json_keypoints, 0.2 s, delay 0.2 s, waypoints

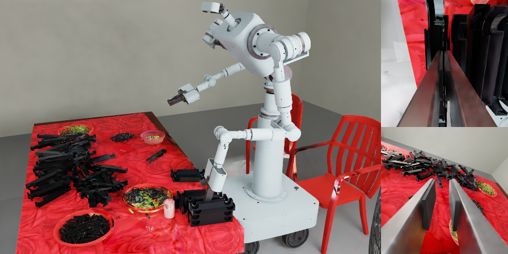R 283 -418 336, 94 0 -35, 10 -95 29, 18. L 380 414 113, 25 -3 -97, -14 -99 -1, 2. Camera 927 1671 964, -33 -88 -34, -94 35 0
{"right": {"points": [170.6, -418.0, 377.8, 281.1, -400.5, 330.3, 285.0, -436.5, 341.2]}, "left": {"points": [349.5, 417.6, 228.9, 378.4, 403.3, 112.8, 381.4, 424.6, 112.9]}}

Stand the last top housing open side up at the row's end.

{"right": {"points": [170.7, -418.0, 378.1, 281.2, -401.1, 330.7, 285.0, -435.8, 341.2]}, "left": {"points": [348.4, 418.5, 240.2, 378.3, 404.1, 124.4, 381.0, 423.9, 124.4]}}
